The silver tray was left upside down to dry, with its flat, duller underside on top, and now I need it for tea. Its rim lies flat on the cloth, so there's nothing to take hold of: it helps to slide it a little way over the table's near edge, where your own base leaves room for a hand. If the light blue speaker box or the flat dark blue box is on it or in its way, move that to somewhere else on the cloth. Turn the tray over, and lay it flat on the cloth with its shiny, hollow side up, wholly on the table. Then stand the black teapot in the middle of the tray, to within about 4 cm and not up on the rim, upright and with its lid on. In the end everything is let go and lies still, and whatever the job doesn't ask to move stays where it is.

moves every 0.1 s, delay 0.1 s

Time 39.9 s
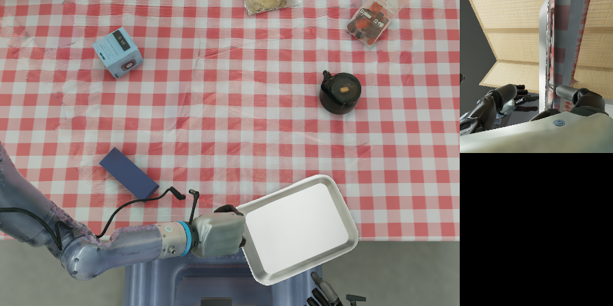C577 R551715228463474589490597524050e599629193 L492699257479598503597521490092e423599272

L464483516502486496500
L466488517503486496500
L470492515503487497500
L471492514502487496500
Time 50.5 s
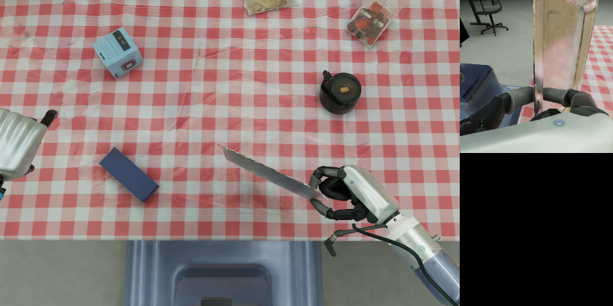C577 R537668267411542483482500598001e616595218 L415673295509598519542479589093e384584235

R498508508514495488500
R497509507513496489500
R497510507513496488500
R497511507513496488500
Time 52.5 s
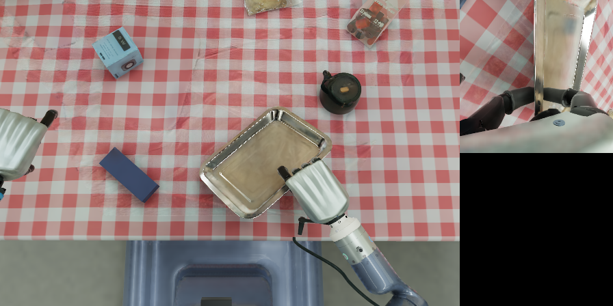C577 R533694280468589532444455570001e603628211 L415673295509598519542479589093e384584235

R499505501502500498500
R500506501503500497500
R500505501
R499502501
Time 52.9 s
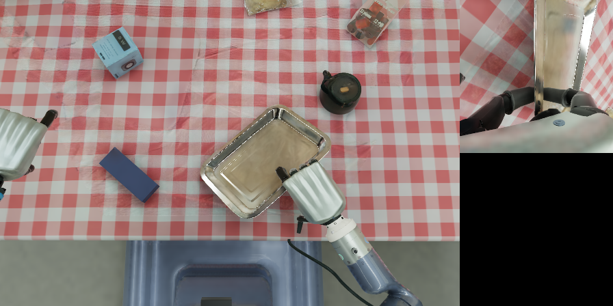C577 R533696280471589535443455568001e601630211 L415673295509598519542479589093e384584235

hold
hold
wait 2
R500504500
R500508500
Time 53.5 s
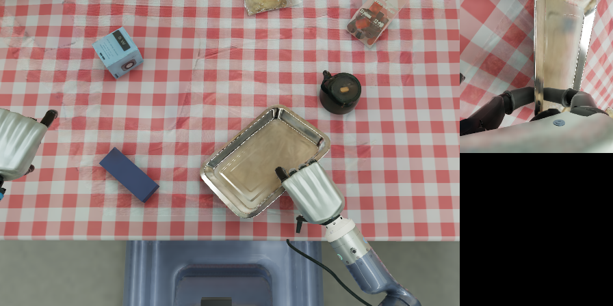C577 R533696280471589535443455569001e600631211 L415673295509598519542479589093e384584235

R499514499
R499519499
R498522499
R498519499499500499500
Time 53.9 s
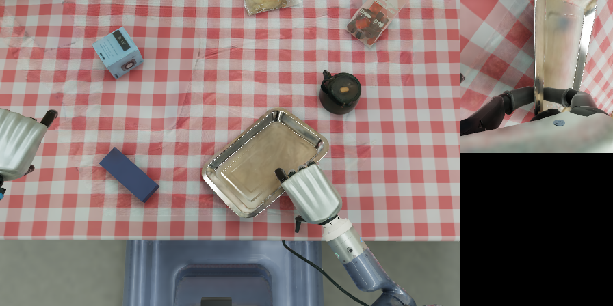C577 R533703281471589536444454568001e596635212 L415673295509598519542479589093e384584235

R498515497
R500516497
R501517497
R501515497
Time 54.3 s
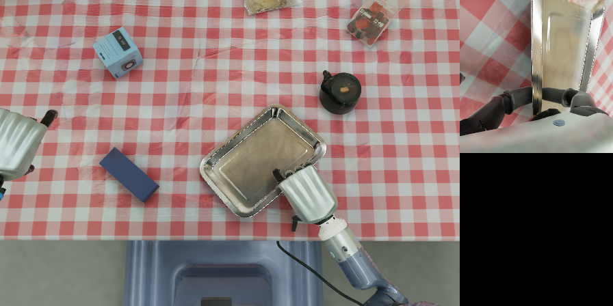C577 R533706281471589536444454568001e593638213 L415673295509598519542479589093e384584235

R500512497
R500511497
R501509497495499497514
R501508497493499495512
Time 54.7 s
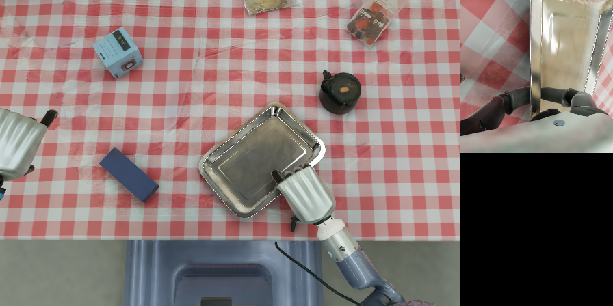C577 R532709281472590534443456569003e592639213 L415673295509598519542479589093e384584235

R503507497492500493520
R502503499492501494517
R504503498492501494523
R505503496492500494518
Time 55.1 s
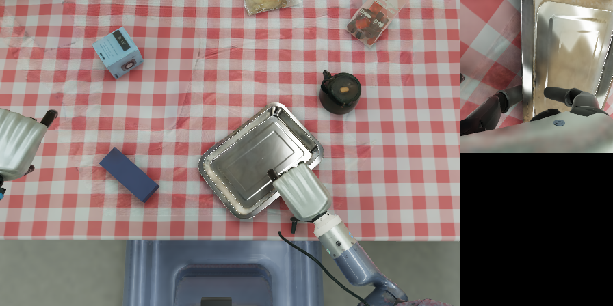C577 R533710280480595525439468573027e597634214 L415673295509598519542479589093e384584235

R504500496493500496516
R504498496494500496511
R504500497496501497506
R503503497
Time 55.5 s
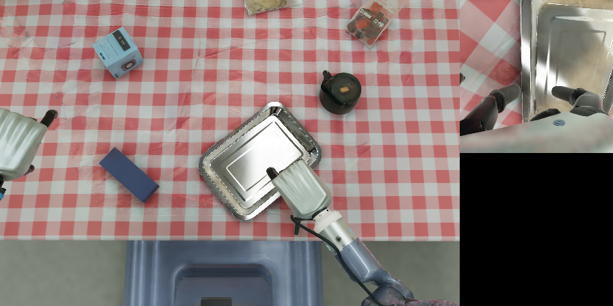C577 R533709280485597519438476574040e600631213 L415673295509598519542479589093e384584235

R502503497
R501502498
R501502498
R501502498
R501501499
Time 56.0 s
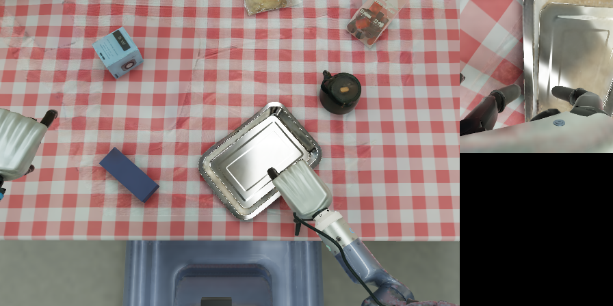C577 R534710279486597518438477575040e601630212 L415673295509598519542479589093e384584235

hold
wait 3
R500494500
R500487500
R504476506499501500540
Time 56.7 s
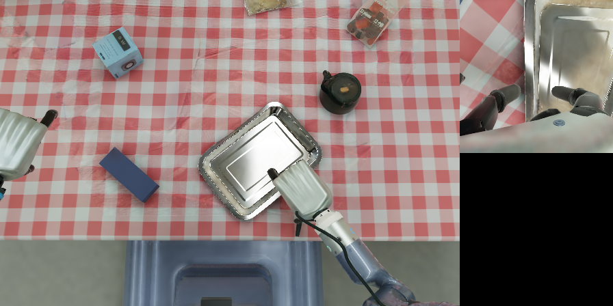C577 R534708279486597518438477575040e602629212 L415673295509598519542479589093e384584235

R508468511498502500540
R514474520498505500536
R518485525497507499522
R519489527496507499510
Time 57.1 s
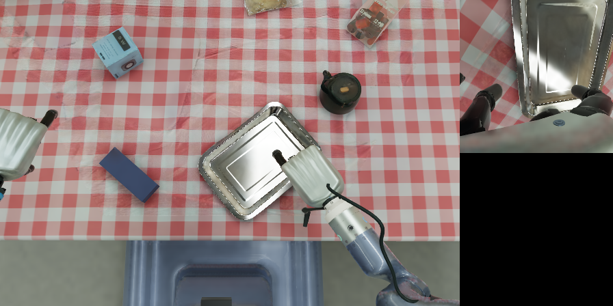C577 R539697286488598516442480579093e606623211 L415673295509598519542479589093e384584235

R518490528496507499500
R518492530497507499500
R516493530496507500500
R511495521498504500500
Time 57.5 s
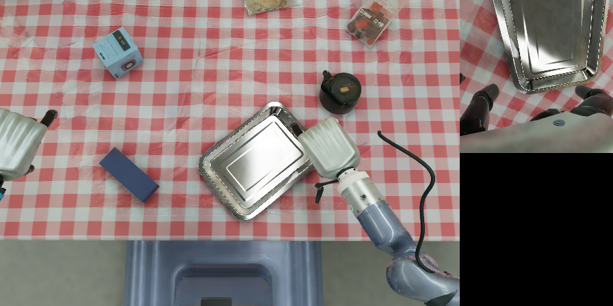C577 R546694297492599513449485585093e607621214 L415673295509598519542479589093e384584235

R511496520498505500500
R516497526497506498500
R519495532496508500500
R514496522498505500500
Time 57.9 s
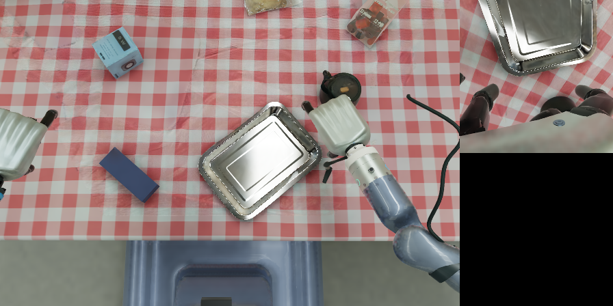C577 R553692308494599508457490590093e608618222 L415673295509598519542479589093e384584235

R513497522498505499500
R516499527497506498500
R520497532497508498500
R514497522498505499500
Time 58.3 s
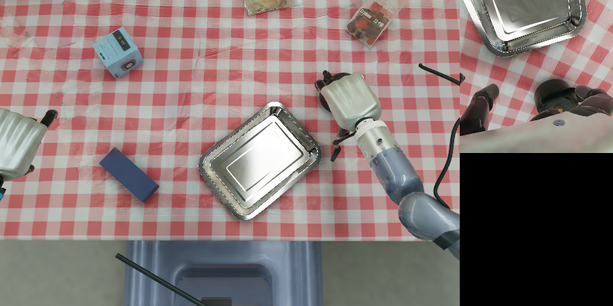C577 R559691319497600505465494593093e607614232 L415673295509598519542479589093e384584235

R511499520498504499500
R511502520498505499500
R511500520499505499500
R509501515498503499500
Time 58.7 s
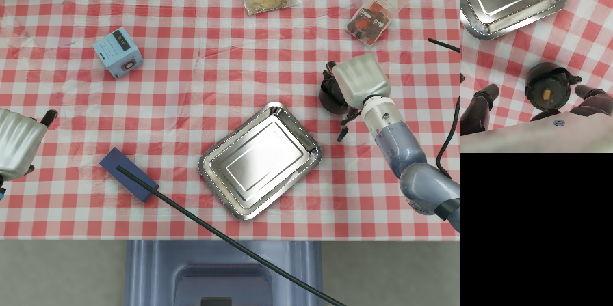C577 R564691327498600503471497596093e605610239 L415673295509598519542479589093e384584235

R508501512498502499500
R506501509499502500500
R504501507
R503502507499502500500
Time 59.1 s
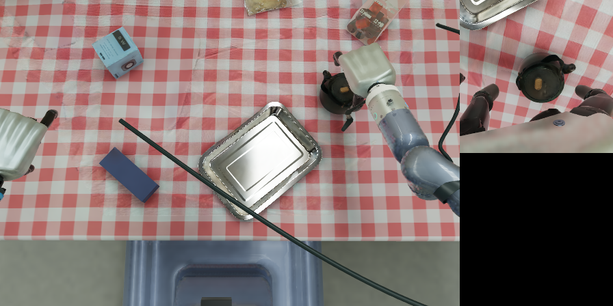C577 R567691330499600501473499596093e604609243 L415673295509598519542479589093e384584235

R502501507
R503502506499501499500
R504502506
R502501505500501500500
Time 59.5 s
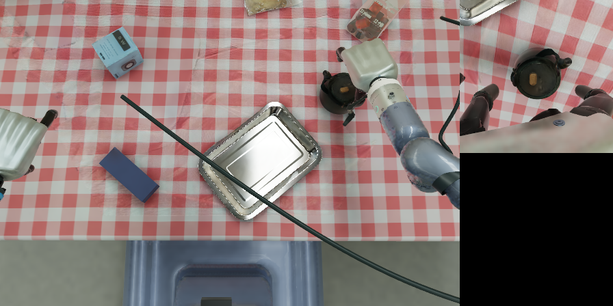C577 R569692333500600500475500597093e603608245 L415673295509598519542479589093e384584235

R501501502
hold
hold
hold
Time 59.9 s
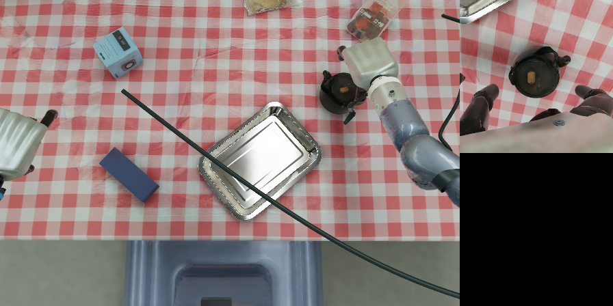C577 R569692333500600500476500597093e603609245 L415673295509598519542479589093e384584235

R499503501
R499507501
R499515501
R500522500
R499524499
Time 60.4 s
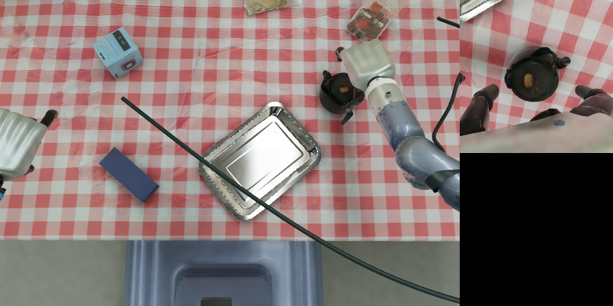C577 R569697334499600500477499597093e601613245 L415673295509598519542479589093e384584235

R499522499
R499515499
R500509499
R499504499
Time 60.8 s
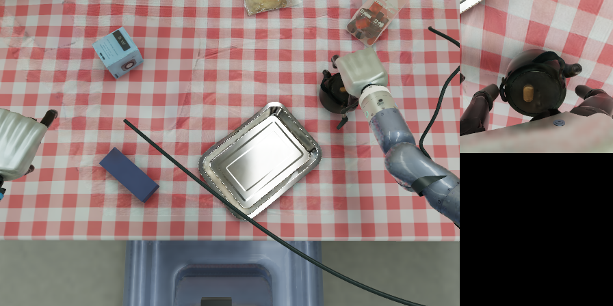C577 R569704334499600500476500597093e598619244 L415673295509598519542479589093e384584235

hold
R500501500500500500460
R500501500500500500460
R500500499500500500460
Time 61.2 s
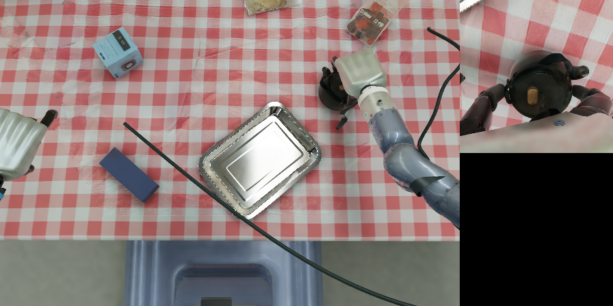C577 R568704334499600500476500597081e598620243 L415673295509598519542479589093e384584235

R502500499500500499460
R501499500500500499460
R501494500
R501489500
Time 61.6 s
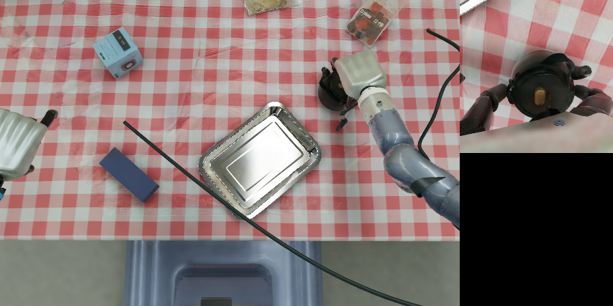C577 R569704333499600500476500597081e599618244 L415673295509598519542479589093e384584235

R501478502
R501471502
R502475502
R502483501
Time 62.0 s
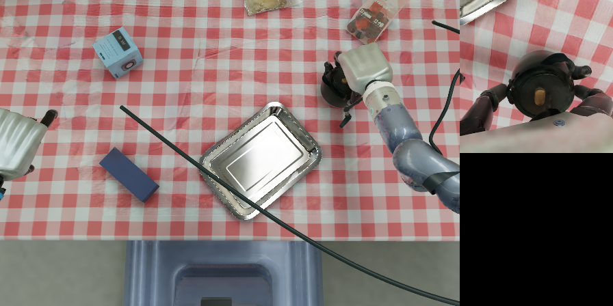C577 R569694333500600500476500597081e601611245 L415673295509598519542479589093e384584235

R501492501
R500497502
hold
hold
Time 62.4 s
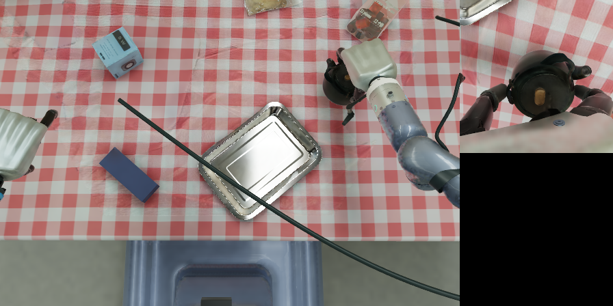C577 R569693333500600500476500597081e602608246 L415673295509598519542479589093e384584235

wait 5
R497500497
R493500494500498500490
R481501485500496501490
R475502478500494500490
R483502485499496500490
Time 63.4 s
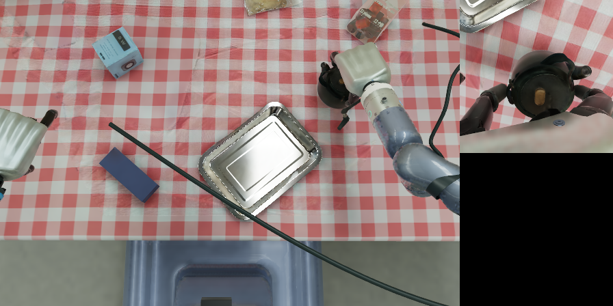C577 R562693328500600500471500596081e603609245 L415673295509598519542479589093e384584235

R484501486500497501490
R478500481500496500490
R470502475499494500490
R480502484500496501490
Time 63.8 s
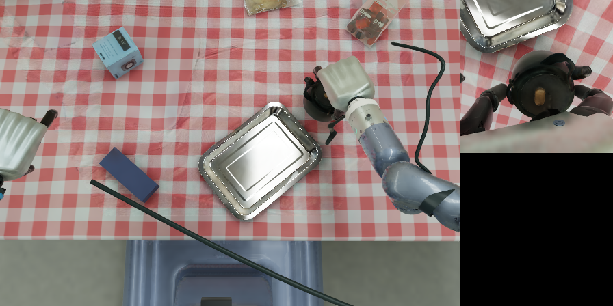C577 R555693322500600500466500594081e603609245 L415673295509598519542479589093e384584235

R482501486500497501490
R477501480500496500490
R469502475499494501490
R478501483500495501490
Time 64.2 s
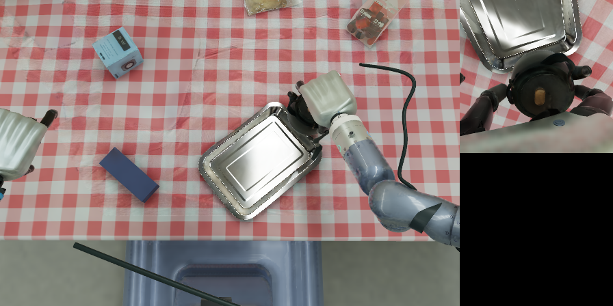C577 R545694313500600499460501591081e602612245 L415673295509598519542479589093e384584235

R480501485501496500490
R476501480500495500490
R469502474499494501490
R478500484500496501490
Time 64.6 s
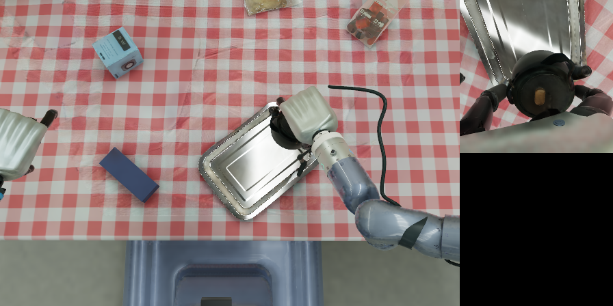C577 R536695306501600500453501589081e600615245 L415673295509598519542479589093e384584235

R479502484500496501490
R477503482501495500490
R473504479500494501490
R483502487500497501490
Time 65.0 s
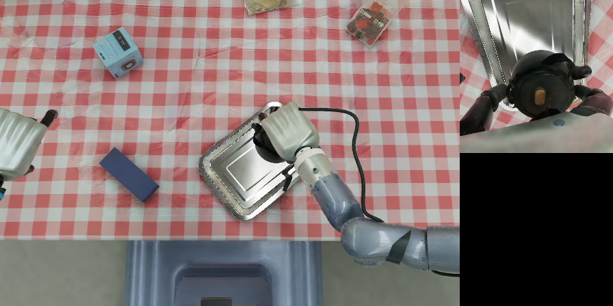C577 R528696300501600500449500586081e597619245 L415673295509598519542479589093e384584235

R488504492500498501490
R488506492
R488507491500497500490
R491505493
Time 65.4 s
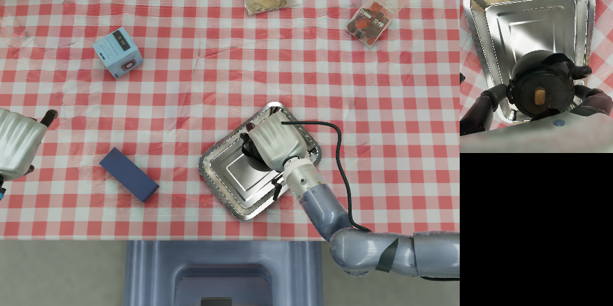C577 R523698295500600500446500584081e595623245 L415673295509598519542479589093e384584235

R495503496
R496504497
R497506498
R497507498
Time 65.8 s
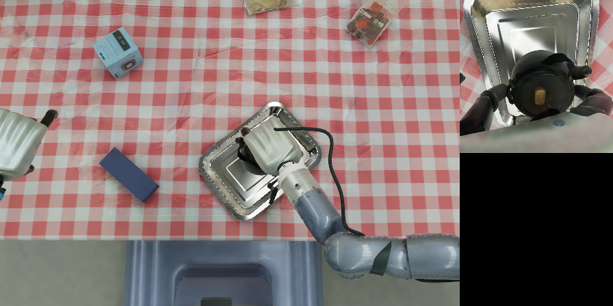C577 R522700294501600500445500583081e593624245 L415673295509598519542479589093e384584235

R497506498
R498505498
R498504498
R498502499
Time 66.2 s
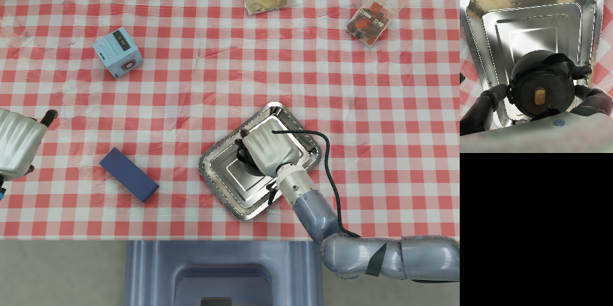C577 R521703294501600501445500584081e593626244 L415673295509598519542479589093e384584235

R498500499
R498500499499499501524
R498500499499499501524
R499500499500499501516
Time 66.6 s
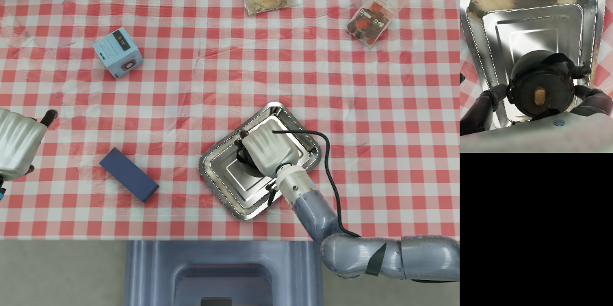C577 R521703294500600500445500583086e593626244 L415673295509598519542479589094e384584235

R499500499500500500505
hold
R500501498
hold
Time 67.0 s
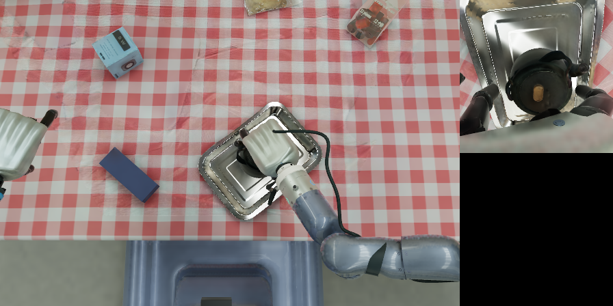C577 R521703294500600500445500583093e593626244 L415673295509598519542479589094e384584235

hold
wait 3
R500496500
R500492500
R503483502
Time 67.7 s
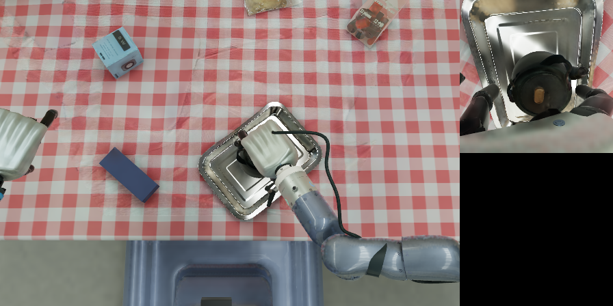C577 R521701293500600500444500583093e594624244 L415673295509598519542479589094e384584235

R505475503
R516470503
R526469502
R534476502
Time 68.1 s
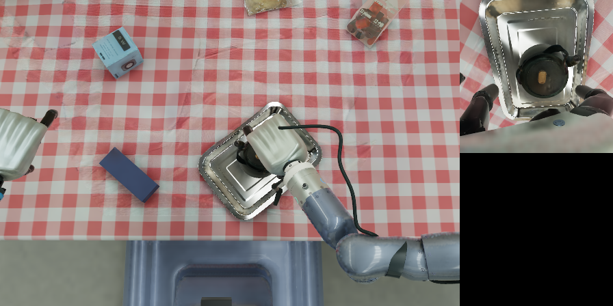C577 R524691294500600500444500583093e598618245 L415673295509598519542479589094e384584235

R534484501
R532488501
R521491501
R517493501
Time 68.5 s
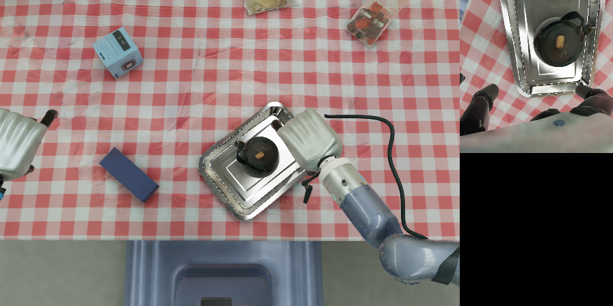C577 R537685294500600500445500583093e607605241 L415673295509598519542479589094e384584235

R516493501
R517493502
R513494501
R510496501
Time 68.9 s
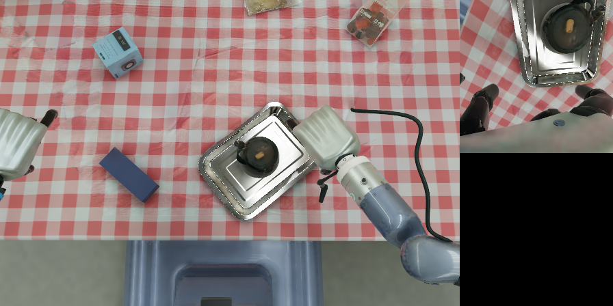C577 R543682294500600500445500583093e610599237 L415673295509598519542479589094e384584235

R509497501
R506498501
R507498502
R507497502
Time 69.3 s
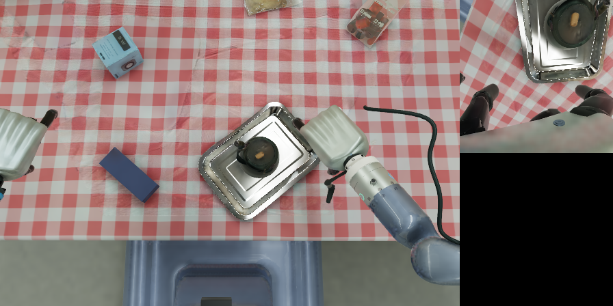C577 R546681293500600500444500583093e611596234 L415673295509598519542479589094e384584235

R509497502
R508497501
R505498502
R502499502
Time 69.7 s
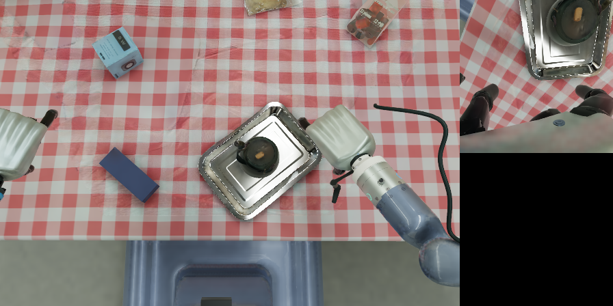C577 R548680293500600500445500583093e612595233 L415673295509598519542479589094e384584235

R501500502
R501500502
hold
hold
